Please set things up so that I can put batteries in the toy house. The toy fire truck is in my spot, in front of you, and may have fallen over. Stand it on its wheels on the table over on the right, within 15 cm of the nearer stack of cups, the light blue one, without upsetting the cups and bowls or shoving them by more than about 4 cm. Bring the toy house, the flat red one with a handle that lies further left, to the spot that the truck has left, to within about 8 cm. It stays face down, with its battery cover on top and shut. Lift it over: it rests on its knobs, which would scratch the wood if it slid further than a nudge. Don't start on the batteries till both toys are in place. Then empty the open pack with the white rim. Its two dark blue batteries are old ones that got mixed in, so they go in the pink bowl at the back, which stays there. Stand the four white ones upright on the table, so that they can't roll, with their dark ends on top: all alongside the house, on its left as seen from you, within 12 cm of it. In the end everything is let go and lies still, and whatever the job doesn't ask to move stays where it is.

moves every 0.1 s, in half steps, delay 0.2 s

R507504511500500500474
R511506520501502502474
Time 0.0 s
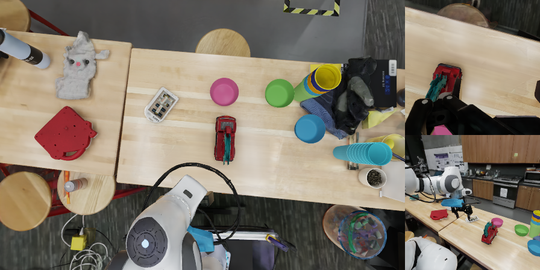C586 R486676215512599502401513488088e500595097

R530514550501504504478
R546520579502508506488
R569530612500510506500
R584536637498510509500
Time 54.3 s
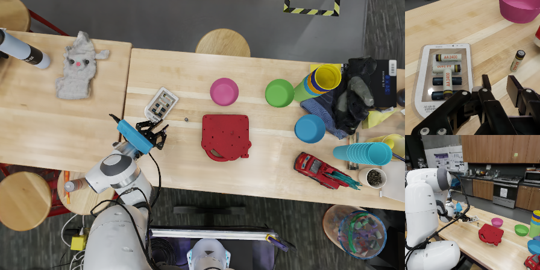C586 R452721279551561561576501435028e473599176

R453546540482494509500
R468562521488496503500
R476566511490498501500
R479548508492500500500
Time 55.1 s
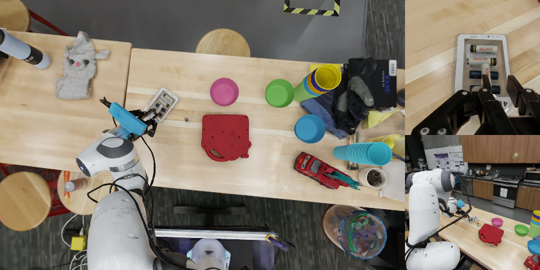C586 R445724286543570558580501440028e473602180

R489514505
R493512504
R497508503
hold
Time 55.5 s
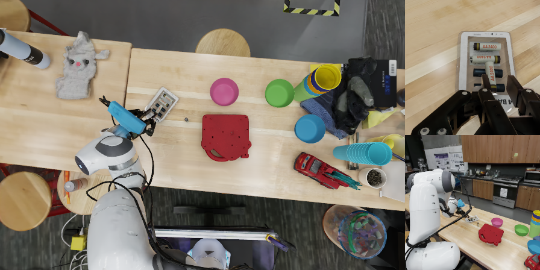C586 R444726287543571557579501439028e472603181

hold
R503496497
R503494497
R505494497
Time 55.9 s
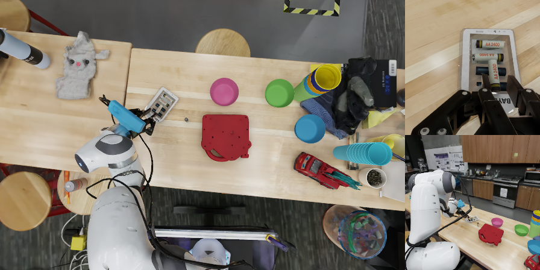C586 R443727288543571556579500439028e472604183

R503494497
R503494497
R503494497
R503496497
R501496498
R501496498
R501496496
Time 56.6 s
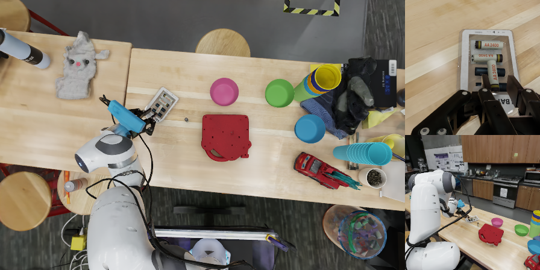C586 R443727288543571556579500439028e472604183

R501496496
R501498496
R501500496
R503502495
R503502495
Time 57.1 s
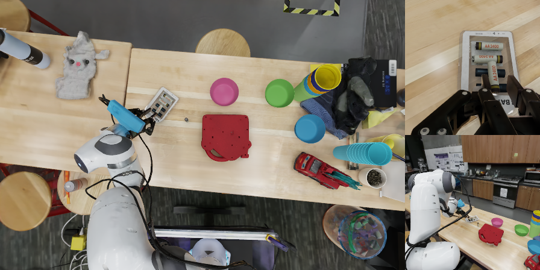C586 R443726288543571556579500439028e472604182

R501502498
R501500498
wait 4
R504508507500498500500
R508514514500496500500
R516530523500492500500
R523544533502488501500
R519554532501488502500
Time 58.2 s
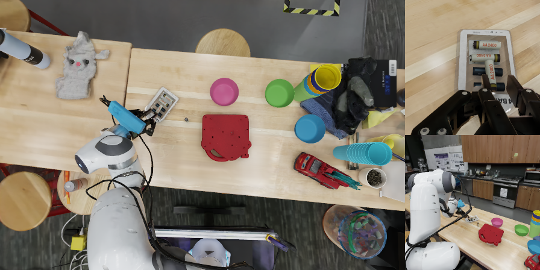C586 R444726287543571556579499439028e472604182

R511560526501492504500
R501552518501496504500
R492542517502496506500
R486530518503498505500
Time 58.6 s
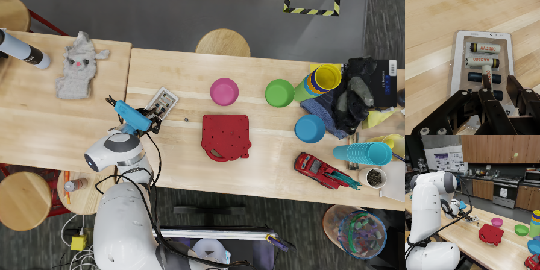C586 R448732289542570557582497442028e473606184

R488526518503498505500
R488526518502498506500
R488526518502498506500
R488526518502498506500
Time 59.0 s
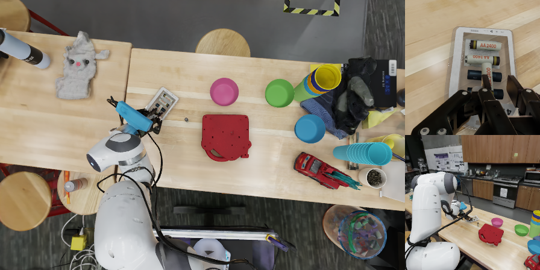C586 R448732289542570557582498443028e472606185

R488526518502498506500
R492522517
R496512516
R497502513
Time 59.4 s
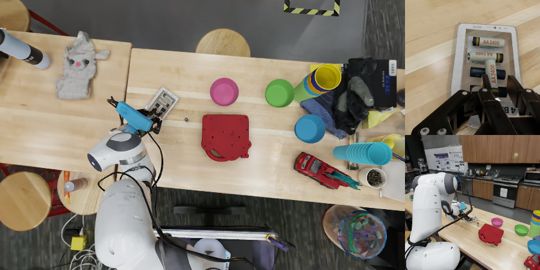C586 R447735290541571558582499443028e472607186

R497500505
hold
R499498496
R501498496
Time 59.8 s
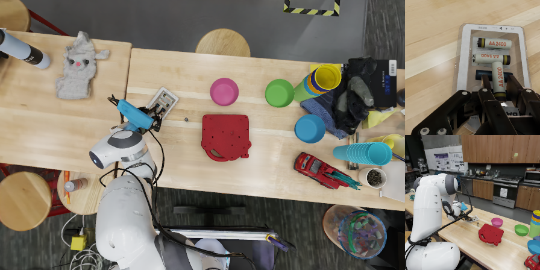C586 R447736292540571558582500443028e471609188

R501498496
R501498496
R501498496
R501498496
R501498496
R501498496
R501498496
R501498496
R501498496
R501498496
R501498496
R501498496
R501498496500500500472
R501498496500500500472
R501498498500500500476
R500496500500500500486
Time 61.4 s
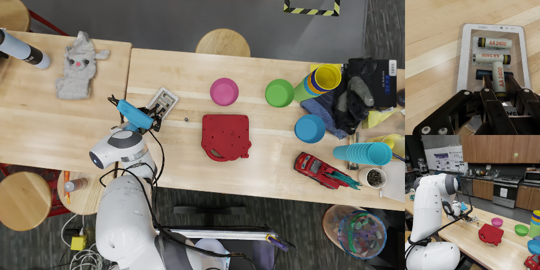C586 R447736291540571558582500443014e471609188

R500496500500500500486
R501496502502500499486
R501496502
R501496502
hold
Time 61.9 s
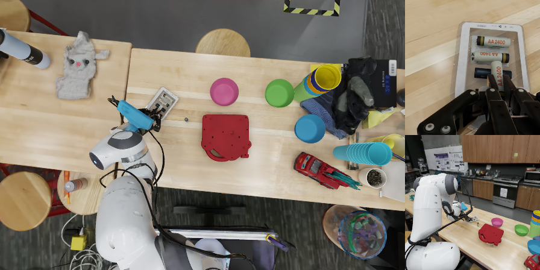C586 R447736291540571558583500444014e471609187

hold
R501486502
R501474502
R502446499
R503422497500504500490
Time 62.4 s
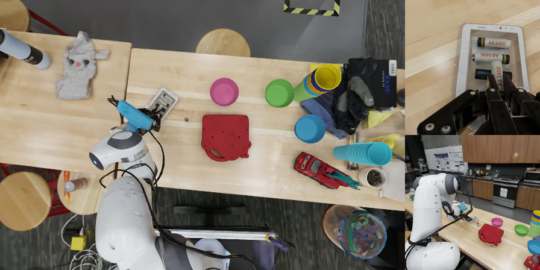C586 R446735291539571559583501444014e472607186

R519414485512528522490
R532418473526554543490
R547444460539576562490
R560472453545590575490
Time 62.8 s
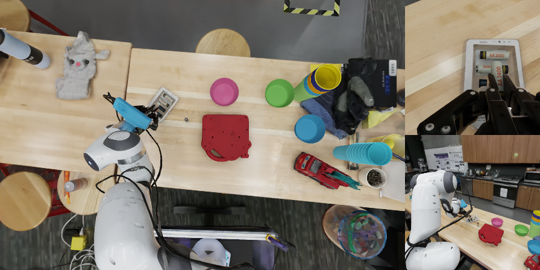C586 R446724292538570560576513437014e475603182

R566492451548598580490
R562500454552600585490
R557502458554598587490
R552500461554594585490
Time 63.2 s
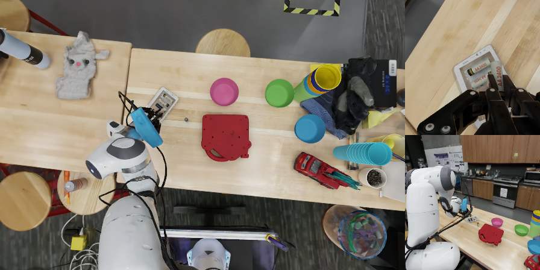C586 R453720286539570560536548420014e479598177

R540498473540570564490
R540496473538572566490
R542496472542578572490
R548496469549590582490
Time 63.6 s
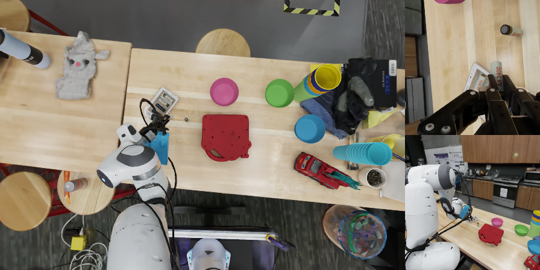C586 R460721280539570560478570432014e482595173

R553496465552594585490
R553496465550594586490
R543496474538570564490
R543494476538572566490
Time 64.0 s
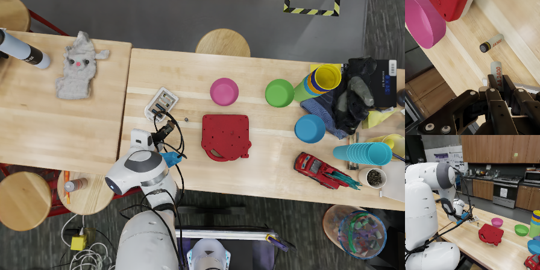C586 R466721275538570561424561477014e485593169

R545496475540578572490
R550498472546588581490
R547522473540578572490
R541544477533566562490
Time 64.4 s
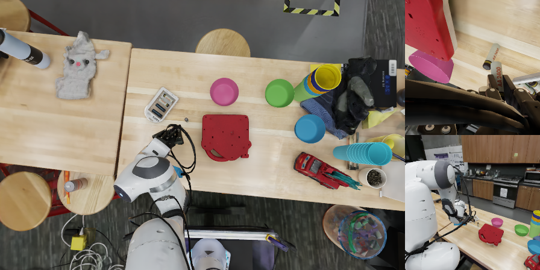C586 R472721271536570561407529522014e488591166

R528558488521542540490
R518564499510524522490
R508560508503510510490
R506554513
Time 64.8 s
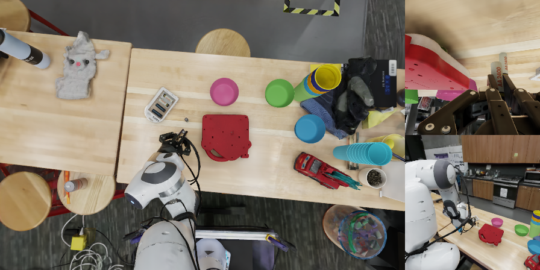C586 R476725267535570562412502547014e490591166

R503544518
R500536523
R498530525
R498526525
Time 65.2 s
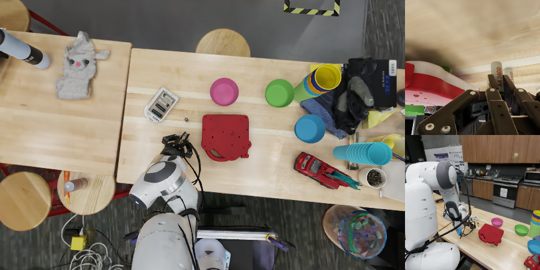C586 R477731265535570562413499550014e488592170

R498520525
R498516523
R500514523
R499512521
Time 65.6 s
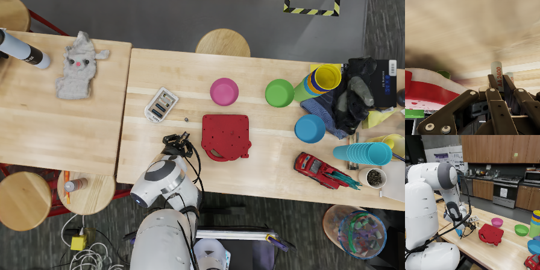C586 R477734265535570562414499550014e486593172

R499512521
R501512518
R502510514
R500506508
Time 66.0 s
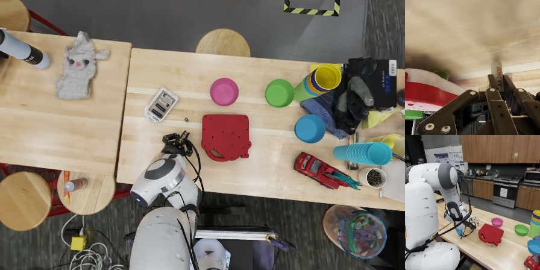C586 R477734267535570562413499550014e486594173

hold
hold
R501498496
R501498496
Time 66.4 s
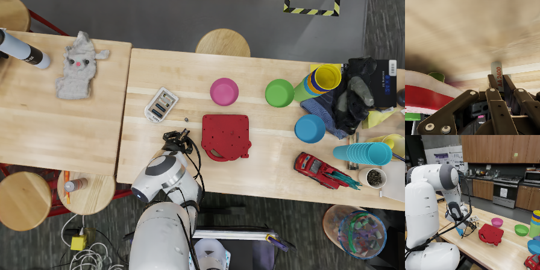C586 R477735269535571562413499550014e485595175

R501498496
R501498496
R501498496
R501498496
R501498496
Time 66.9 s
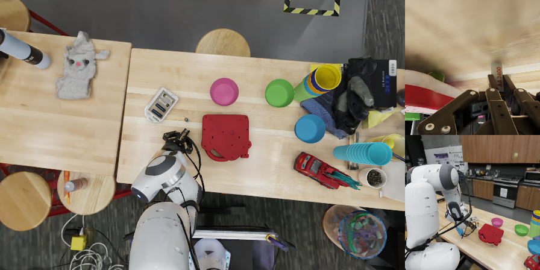C586 R477735269535571562413500550014e485595174

R501498496
R501498496
R501498496
R501498496
R501498496
R501498496
R501498496
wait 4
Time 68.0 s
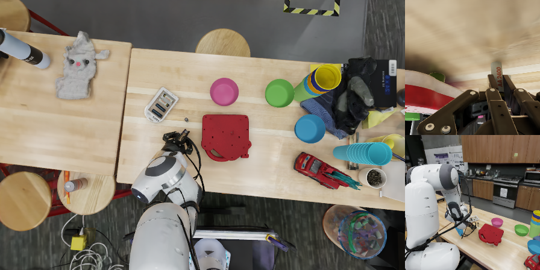C586 R477735268535571561413500549014e486595174

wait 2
R501498502500502500520
R501498502500500500520
R501498502499500498520
R501500502499500498511
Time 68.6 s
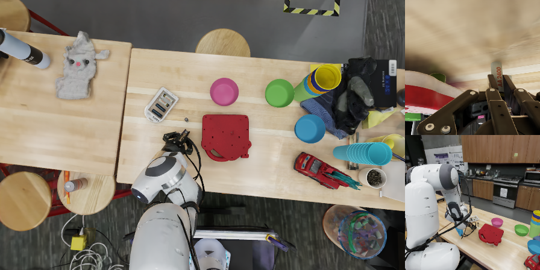C586 R477735268535571561413500550024e486595174

hold
hold
hold
hold
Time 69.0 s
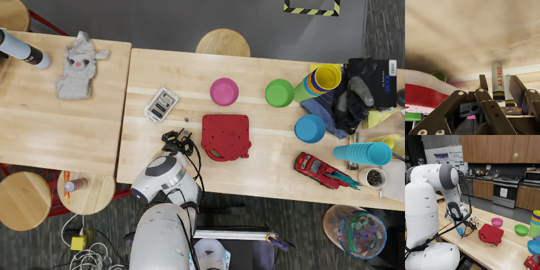C586 R477735268535571561413500550034e486595174

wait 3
R495490495
R491482488
R476454465502500501500
R468428442
R455420456500524525482
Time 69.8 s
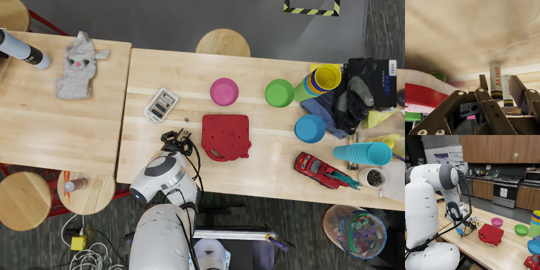C586 R476735267535572560413500550034e486594173

R446420477499548550481
R447440518495570568485
R447464549494580576495
R448484576490590577500
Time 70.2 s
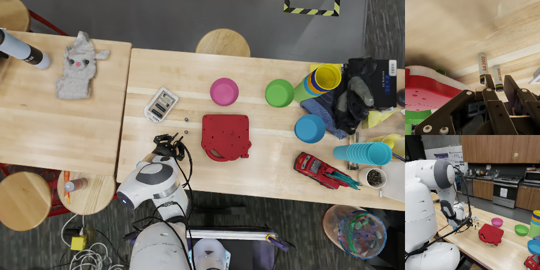C586 R468724263533578553427486567015e489590165

R450498592487594574500
R448508601483600569500
R441516605480604563500
R442518607475608552500
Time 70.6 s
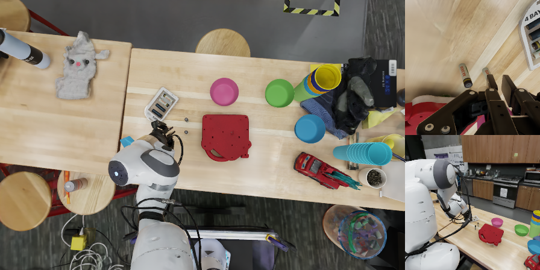C586 R463719270522591536468472591015e490591166

R443518604471608545500
R445524597468602535500
R450530592468596527500
R461548572476572517500
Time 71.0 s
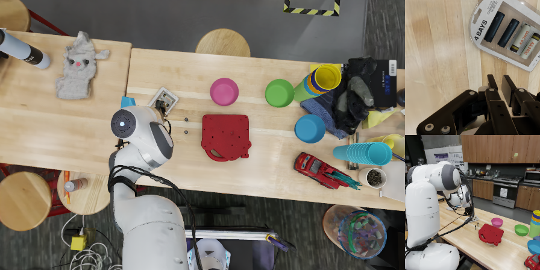C586 R455718284506599513532486594015e486597178

R472564557482552509500
R481564538488532503500
R490556523494520500500
R494534516496512499500
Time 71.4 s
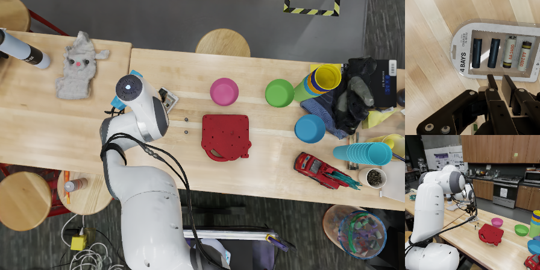C586 R451723291499600502557498582015e484604187

R495518512498510499500
R497508511499508498500
R497506511499508498500
R498506509499508498500
